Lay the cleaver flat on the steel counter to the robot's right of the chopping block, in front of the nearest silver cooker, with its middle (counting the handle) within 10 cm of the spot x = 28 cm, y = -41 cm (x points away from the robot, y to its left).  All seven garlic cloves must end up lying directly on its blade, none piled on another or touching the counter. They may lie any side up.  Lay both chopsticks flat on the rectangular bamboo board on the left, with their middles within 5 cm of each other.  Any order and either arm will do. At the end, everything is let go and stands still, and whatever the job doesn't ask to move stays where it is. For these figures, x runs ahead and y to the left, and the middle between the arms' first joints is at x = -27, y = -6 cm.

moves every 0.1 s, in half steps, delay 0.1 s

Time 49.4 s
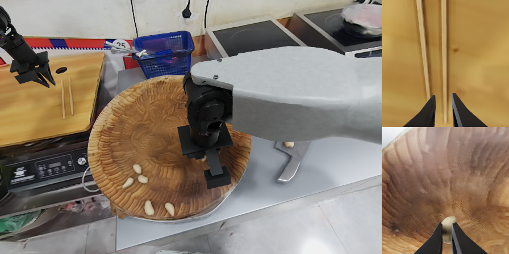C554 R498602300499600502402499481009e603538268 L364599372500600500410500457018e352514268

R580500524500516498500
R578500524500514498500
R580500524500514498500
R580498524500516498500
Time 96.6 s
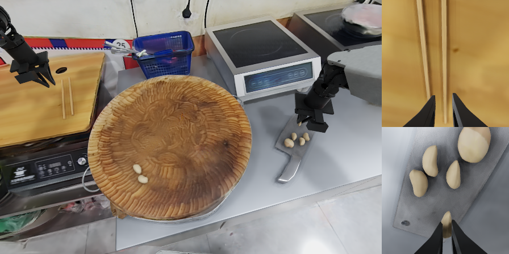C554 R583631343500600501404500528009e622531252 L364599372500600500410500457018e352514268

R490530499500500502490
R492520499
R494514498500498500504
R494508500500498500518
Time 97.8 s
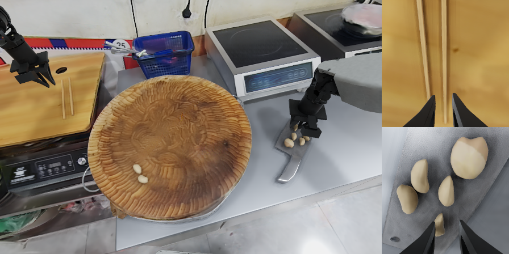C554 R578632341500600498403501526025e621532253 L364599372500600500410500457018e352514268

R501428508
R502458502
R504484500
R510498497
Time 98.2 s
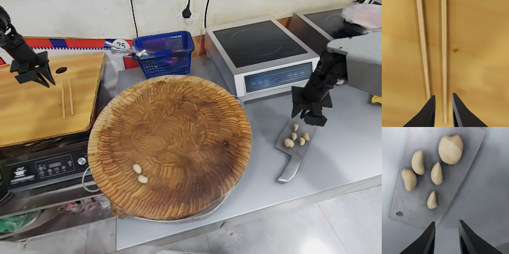C554 R577622343500600501404500526025e623528253 L364599372500600500410500457018e352514268

R510500495
R510500495
R510500497
R508500497
R506500498
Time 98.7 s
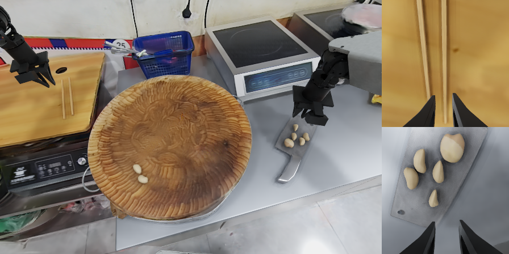C554 R578622343500600501404500527025e623528252 L364599372500600500410500457018e352514268

hold
hold
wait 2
R481486493
R465472487
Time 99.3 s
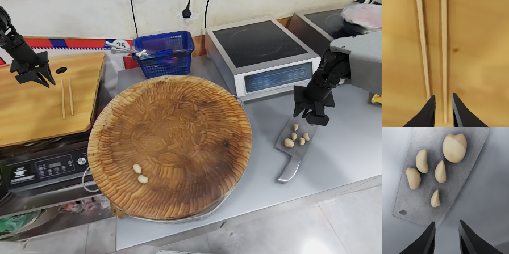C554 R578622343501600500404500527025e623527252 L364599372500600500410500457018e352514268

R436450479
R422434476
R418426478502492502511
R423428484502486502511
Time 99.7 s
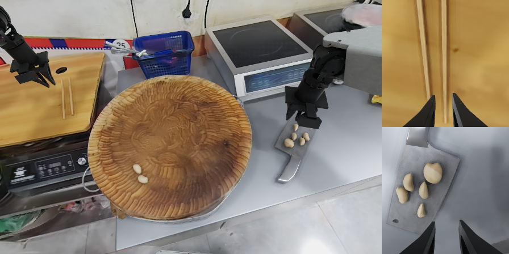C554 R566614336501600498404501526028e624526252 L364599372500600500410500457018e352514268

R433442485502484500506
R437454485502482500500
R433466483502482502500
R428470481502480502500
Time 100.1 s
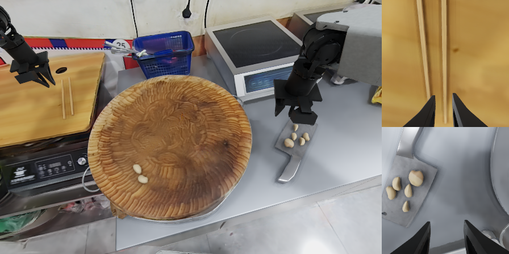C554 R554603331501600499401501516035e624523254 L364599372500600500410500457018e352514268

R418476482502480502500
R412480480502478502500
R412488478502478502500
R416494478502478500500
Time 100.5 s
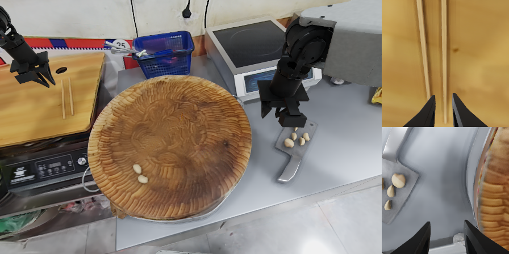C554 R542600327500600500400500505035e622524257 L364599372500600500410500457018e352514268

R416496478502478500500
R414496478502478502500
R414496478502478502500
R416498478502478500500
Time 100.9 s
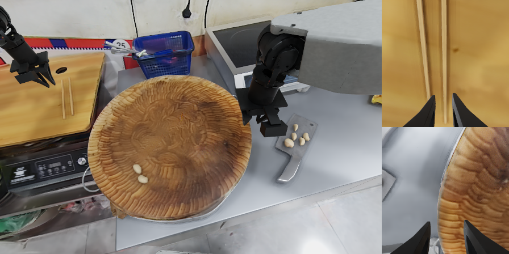C554 R527600321500600500400500491035e616527262 L364599372500600500410500457018e352514268

R416498476502478500500
R414496476502478502500
R414496476502478502500
R416496476502480500500
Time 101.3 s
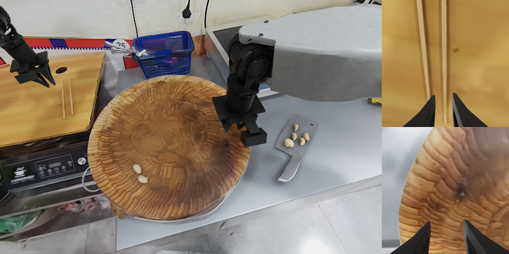C554 R513600317500600501402500478035e609529268 L364599372500600500410500457018e352514268

R416498474502478502500
R414496474502478502500e448526530
R416496474502478502500
R413500468502478502500
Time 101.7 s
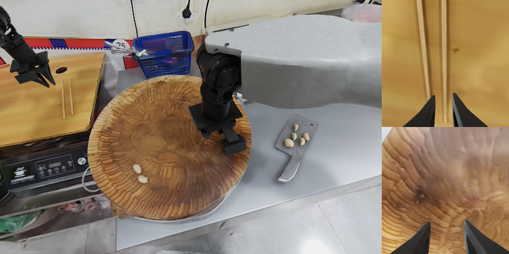C554 R500600312501600502406501466035e601532273 L364599372500600500410500457018e352514268

R412498470502478502500
R414496472502478502500
R414498472502478502500
R416496474502480502500
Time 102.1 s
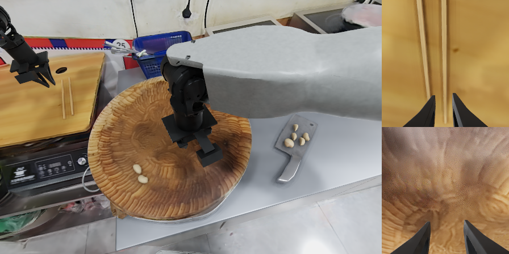C554 R485600306499600502411500454035e591536278 L364599372500600500410500457018e352514268

R416498472502480502500
R418498472502480500500
R418498472500478500500
R418498474500480502500
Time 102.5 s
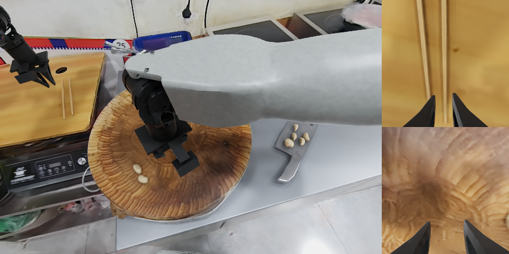C554 R474600302499600503417501445035e582538282 L364599372500600500410500457018e352514268

R443496484502486502500
R451496486502490502500e459492519
R455500485502490500500e459492519
R451496488502490500500
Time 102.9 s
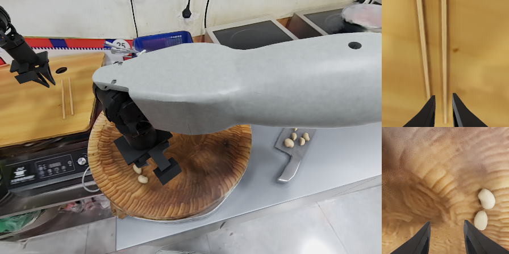C554 R464602296500600501422500437035e572539285 L364599372500600500410500457018e352514268

R453488491502492502500
R462490495
R472494498
R474494498
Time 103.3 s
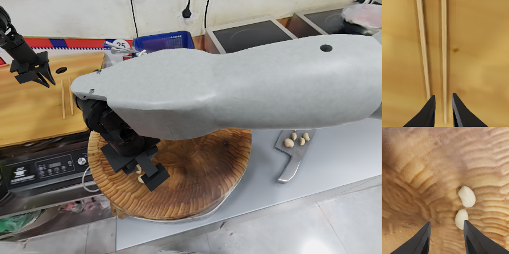C554 R459602295499600502424500435035e568539287 L364599372500600500410500457018e352514268

R474494496
R473494494
R473496492
R475496494
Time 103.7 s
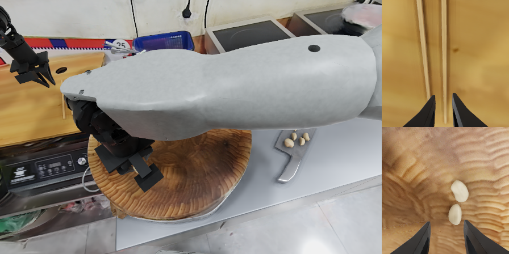C554 R456601294499600503424501435035e565539287 L364599372500600500410500457018e352514268

R480496495
R486496499
R490496499
R490496501
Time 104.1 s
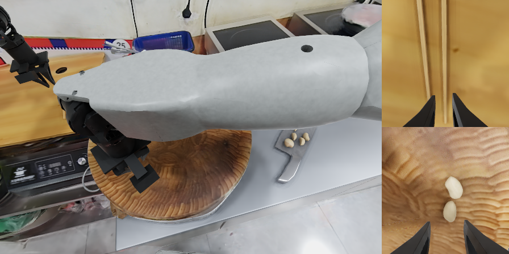C554 R454601294498600503424501435035e563539288 L364599372500600500410500457018e352514268

R490496501
R490494499
R492496499
R494498498
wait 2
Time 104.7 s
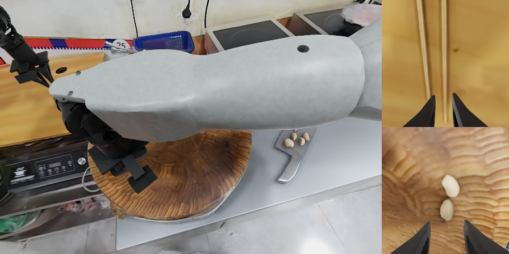C554 R453601294498600503425501434035e563539288 L364599372500600500410500457018e352514268

hold
R500510500
R500518500
R500532502502500502500
R500542500
R504540494
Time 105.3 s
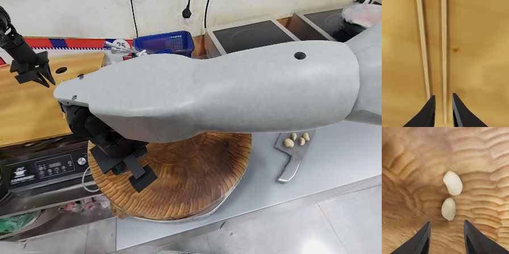C554 R453603295497600505424501435035e562541287 L364599372500600500410500457018e352514268

R506528496
R502514500500498500492
R502510502500500500492
R502506502500500500474
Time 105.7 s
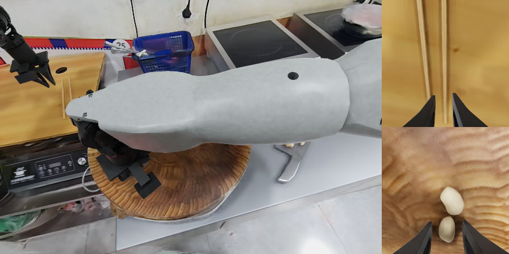C554 R454609294498600504425501434027e562544285 L364599372500600500410500457018e352514268

R500504498500500500479e501514492
R500504498498500500492e501514490
R502506496
R502490498
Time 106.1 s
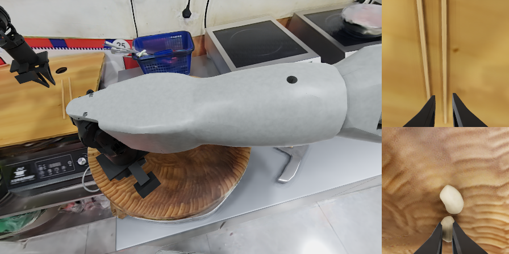C554 R453609294498600504425501434010e562545285 L364599372500600500410500457018e352514268

R502474500
R502460502
R500450506
R501464508
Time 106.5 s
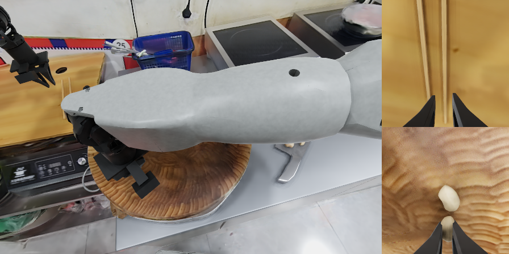C554 R453604293498600503425500434010e562543286 L364599372500600500410500457018e352514268

R502486506
R504498502
R506500500
R506500500
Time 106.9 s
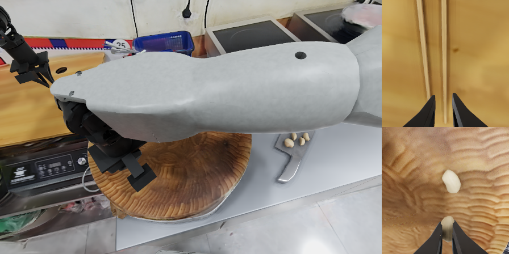C554 R453601295497600504425501434010e564541287 L364599372500600500410500457018e352514268

R504500500
R502500500
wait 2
R510500503500502500500
R521500507500504500500
R543500515500510500500
R566502525500516500500
R580504530500520498500
R583504532500520498500e571482485
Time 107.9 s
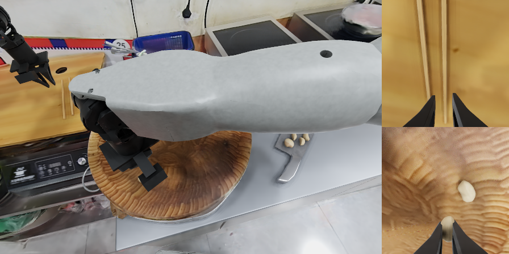C554 R462601297498600504420501440010e571540285 L364599372500600500410500457018e352514268

R578502528498518500500e569482483
R578498530500518500500
R583500532500520498500
R581498532500520498500
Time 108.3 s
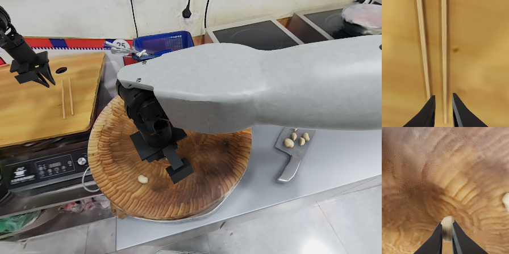C554 R475602301499600503414501449010e582538281 L364599372500600500410500457018e352514268

R579498532500518500500
R578498530500518500500
R580498530500520498500
R580498530500520498500
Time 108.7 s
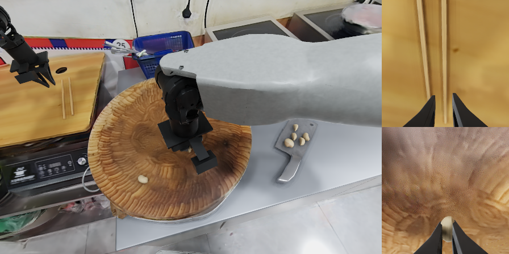C554 R489602306500600503409501460010e593536277 L364599372500600500410500457018e352514268

R578496530500518500500
R580496530500518500500e555490462
R582498530500520500500e553492462
R580500528500520500500
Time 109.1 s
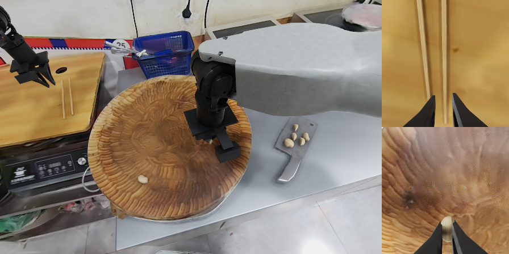C554 R504599313499600504404500473010e604533270 L364599372500600500410500457018e352514268

R582506522498518498500
R580506522498518498500
R580502526500520498500
R582500528500520500500
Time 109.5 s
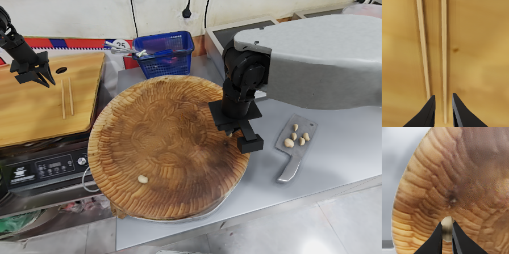C554 R516601315500600502402501482010e611531265 L364599372500600500410500457018e352514268

R582502528500520500500
R584504528500520498500
R582508526498520498500
R580510526498520500500
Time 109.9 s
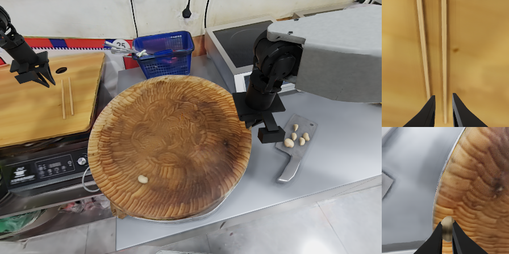C554 R531601321501600502400501496010e618528259 L364599372500600500410500457018e352514268

R580514526500520500500
R582518524500518500500
R580524522498518498500
R580528524498520498500
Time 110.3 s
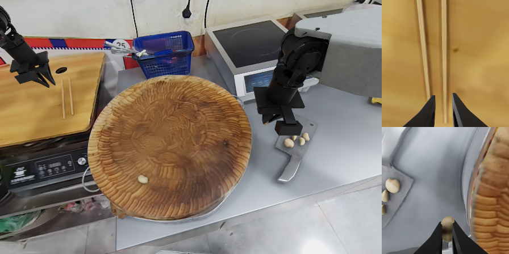C554 R545604326500600501400500508010e623526254 L364599372500600500410500457018e352514268

R576530525500520500500
R576532521500518500500
R576536521500518498500
R576538521500520498500
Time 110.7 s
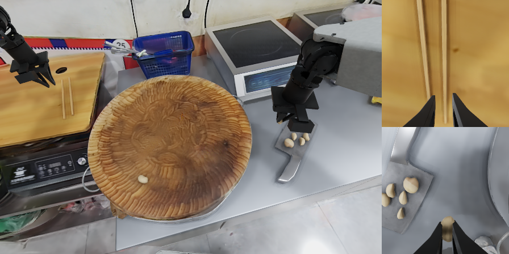C554 R558610330500600500402500520010e625526251 L364599372500600500410500457018e352514268

R572538521500514498500
R574538521500506498500
R576538521
R576538521
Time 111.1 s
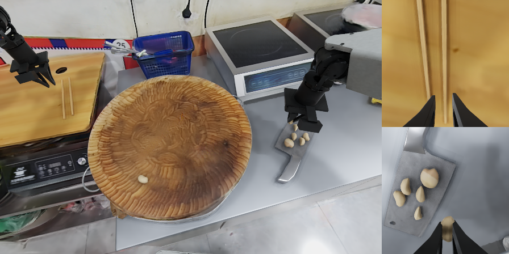C554 R568616334499600501403499525010e626527249 L364599372500600500410500457018e352514268

R576538519
R576538519
R570536519
R568536519
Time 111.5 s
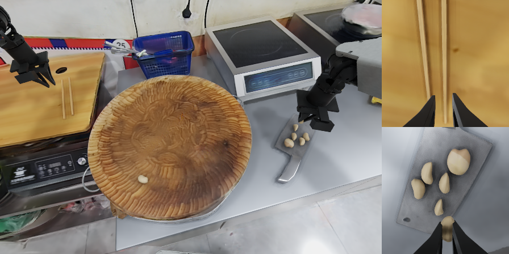C554 R581623339499600501403499526010e626528248 L364599372500600500410500457018e352514268

R553540514
R541542511
R517544507e485506519
R498544504e483506521
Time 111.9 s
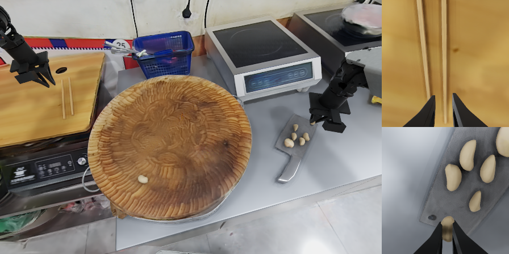C554 R593630341500600501404500528010e625529248 L364599372500600500410500457018e352514268

R494532506
R493516517
R495510512
R494510506
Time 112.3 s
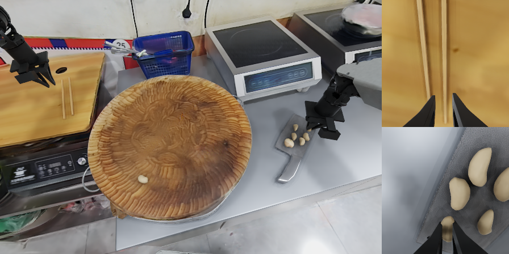C554 R593637341501600500404501527010e623531250 L364599372500600500410500457018e352514268

R494506506500500500517
R494504504500500500517
R494504502500500500511
R494502502
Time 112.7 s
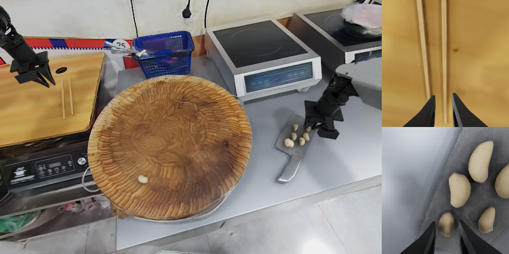C554 R594637342501600500404501527025e623531251 L364599372500600500410500457018e352514268

R494492502
R494482500
R496454500
R494432500
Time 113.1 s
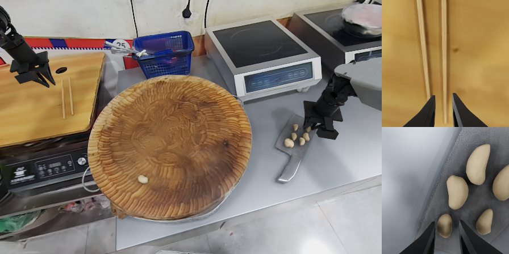C554 R590636340501600498403501526025e623530251 L364599372500600500410500457018e352514268

R498422506
R505426508
R506458502
R508482501
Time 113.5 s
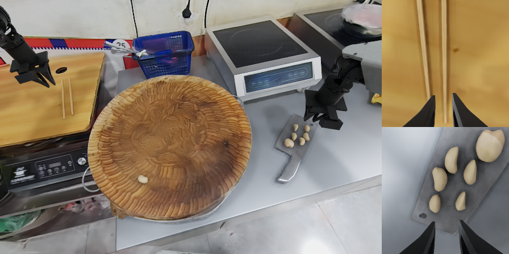C554 R588624342500600500403500526025e625526250 L364599372500600500410500457018e352514268

R512496499
R512498497
R512498497
R512498497
R512498497
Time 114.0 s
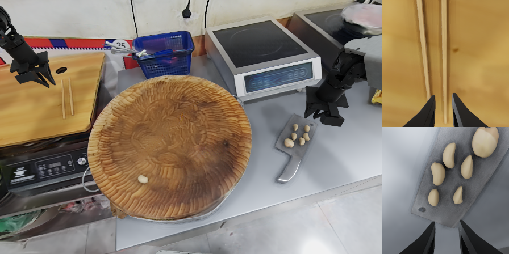C554 R588623343500600500403500526025e626526250 L364599372500600500410500457018e352514268

R508498497
hold
hold
hold
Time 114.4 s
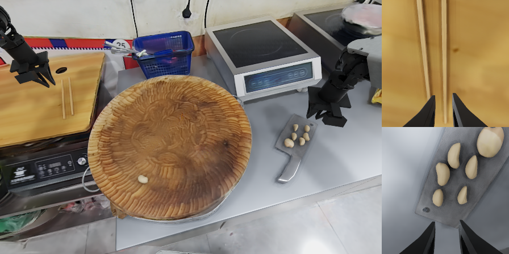C554 R589623342501600500404501527025e627525249 L364599372500600500410500457018e352514268

hold
R483486493
R467472486
R438450476
R424432473
R418428474502492502514
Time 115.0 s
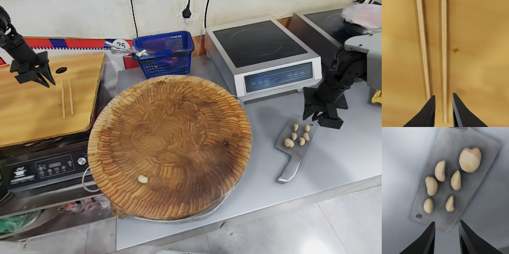C554 R581618337501600499404501527025e628524248 L364599372500600500410500457018e352514268

R424432477502488502514
R434444481502484500508
R438454480502482500500
R438466478502480500500
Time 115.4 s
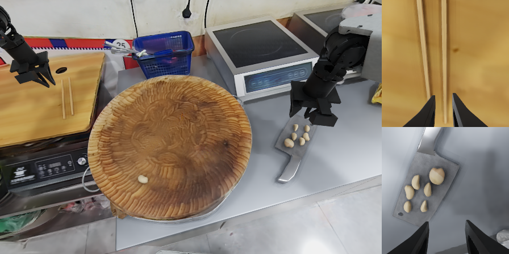C554 R566606331501600499402501519039e629521248 L364599372500600500410500457018e352514268

R434472477502480500500
R430480477502480500500
R426484479502480500500
R416492478502478502500
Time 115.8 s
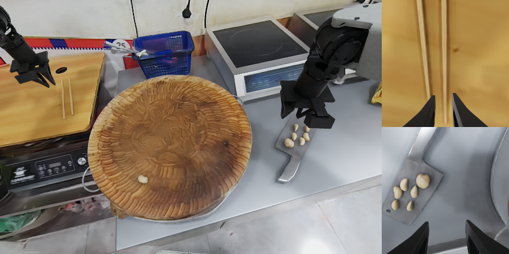C554 R555600326501600500400501507039e628520250 L364599372500600500410500457018e352514268

R412496476502476502500
R416498476502476500500
R418500474502478500500
R416498474502478502500
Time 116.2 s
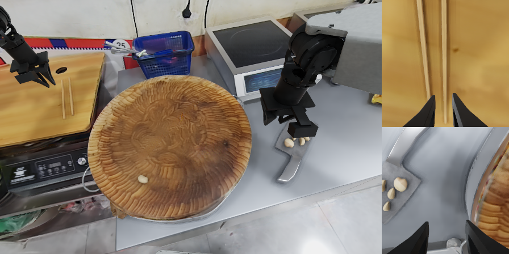C554 R543600321501600501400501494039e625522254 L364599372500600500410500457018e352514268

R416498474500478502500
R418500474500478500500
R416500474502476500500
R416498474502476502500
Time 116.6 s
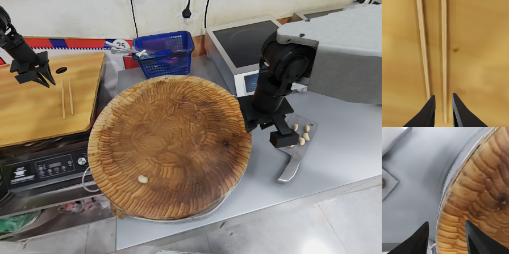C554 R528600316501600502402501479039e619525260 L364599372500600500410500457018e352514268

R416498472502478502500e458530531
R418500472502478500500e456532529
R415506464500476500500
R413502468500476502500
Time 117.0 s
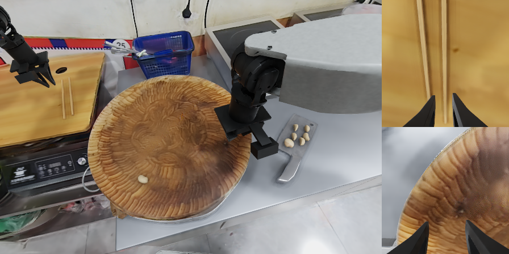C554 R514600310501600502406501466039e612529265 L364599372500600500410500457018e352514268

R414498472502478502500
R418500470502478502500
R415500468500476502500
R415500468500476502500
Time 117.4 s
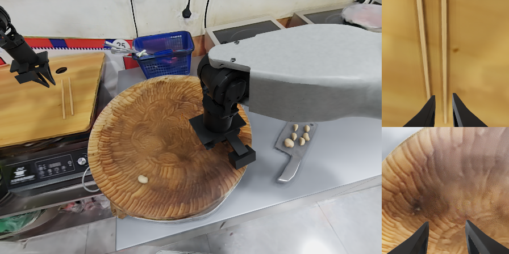C554 R502600306500600503411501455039e605532270 L364599372500600500410500457018e352514268

R416498470502478502500
R416498470502478502500
R417500468500478500500
R415500468500478500500
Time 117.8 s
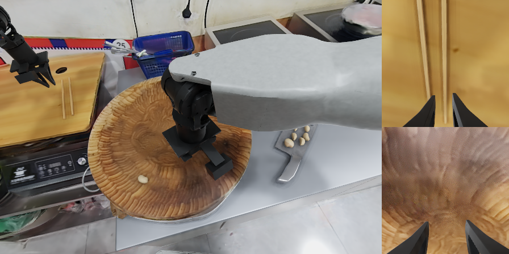C554 R487600299499600503419501442039e593535277 L364599372500600500410500457018e352514268

R416498470502478502500
R418498472502478502500
R422498472502478502500
R444500480502486502500
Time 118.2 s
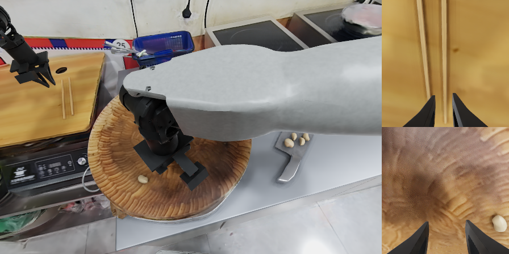C554 R475600294498600503426501433039e584537281 L364599372500600500410500457018e352514268

R451498482500490502500
R457500485500492500500e457496521
R453500483500490500500e455494521
R457496485502490502500
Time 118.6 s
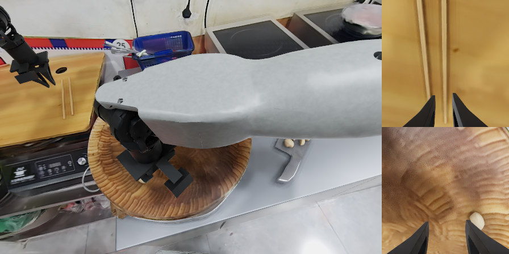C554 R468602290499600503431501428039e577539284 L364599372500600500410500457018e352514268

R461492493
R469494494
R471496494
R473496494
